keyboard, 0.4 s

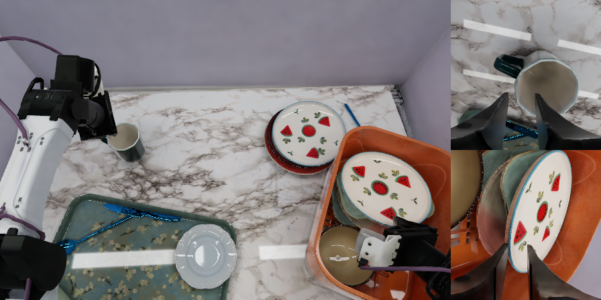R 355 622 137, -23 68 70, 9 -70 71, 22. L -298 630 374, -12 87 49, 97 -1 25, 31. Camera 772, 0 89 45, 100 0 0

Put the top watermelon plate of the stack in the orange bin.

R> a2 r18 s15 k1 e2 x1 L> x1
